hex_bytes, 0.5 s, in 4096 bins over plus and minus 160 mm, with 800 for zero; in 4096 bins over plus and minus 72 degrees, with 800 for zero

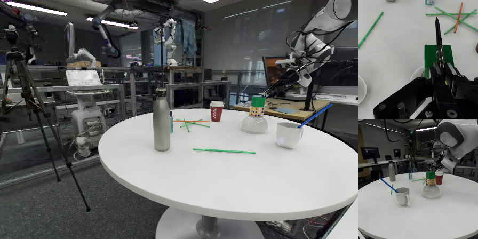R 475 107 937, -81 58 -11, -12 2 99, 11. Camera 312, 0 26 97, 100 -1 0

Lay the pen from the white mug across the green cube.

7AF8018427F87FF7FFFFF
